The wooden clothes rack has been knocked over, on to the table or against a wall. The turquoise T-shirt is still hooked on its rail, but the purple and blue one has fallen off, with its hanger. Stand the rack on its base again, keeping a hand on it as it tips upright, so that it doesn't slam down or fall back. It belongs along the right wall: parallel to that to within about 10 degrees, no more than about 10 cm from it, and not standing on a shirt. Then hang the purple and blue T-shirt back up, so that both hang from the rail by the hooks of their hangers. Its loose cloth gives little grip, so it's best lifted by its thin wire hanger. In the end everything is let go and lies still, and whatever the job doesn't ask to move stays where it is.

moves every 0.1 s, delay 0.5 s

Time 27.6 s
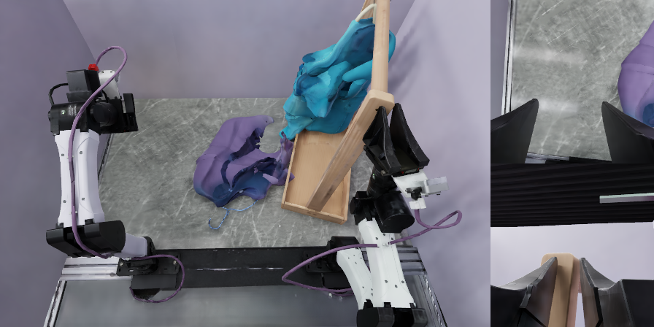C559 R571595337487405527598491518026 L413659379493573568599500511071

hold
hold
hold
R500500498501500500500
R500499495502500500500
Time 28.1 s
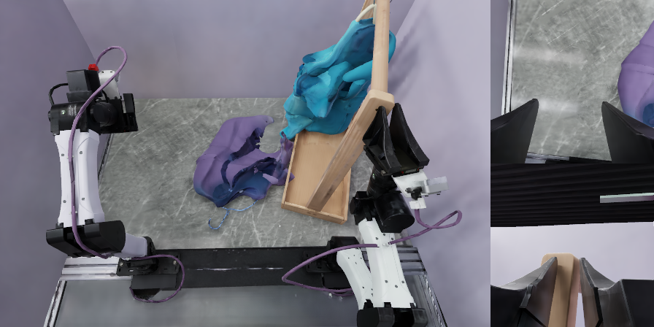C559 R571595337486405527598491519026 L413659379493573568599499511071

R500496487506500500500
R500494479509500500500
R499492471512499500500
R499491464515499500500
R497490457517496500500
R495490453518494501500
R487492451516483502500
R480494451514473502500
R476498457510465502500
R475500462506461503500
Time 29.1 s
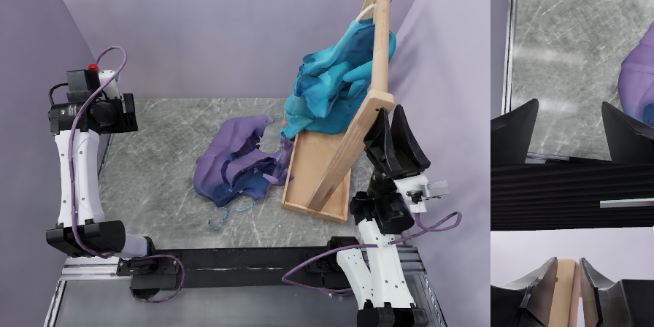C559 R570594333486403521598490518026 L413659379493573568599500511071

R472504471501459501500
R470507476497459500500
R465513487492463496500
R456519496487464491500
R442531509481469484500
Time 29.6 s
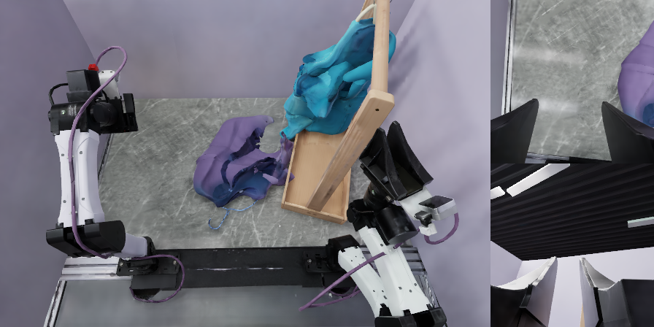C559 R560591318484401502582488556026 L413659379493573568599500511071

R431539517477473479500
R422551524474477474500
R420558527473482471500
R425566529473487470500
R431570527473489471500
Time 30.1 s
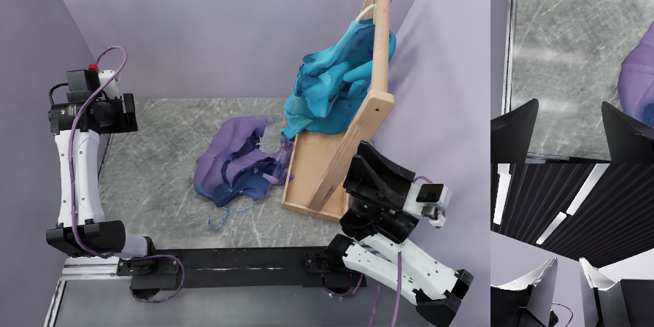C559 R545595311475403502540492591026 L413659379493573568599500511072

R440575526473493472500
R446578525473495473500
R455581526473498473500
R462582526473500474500
R471584527473503474500
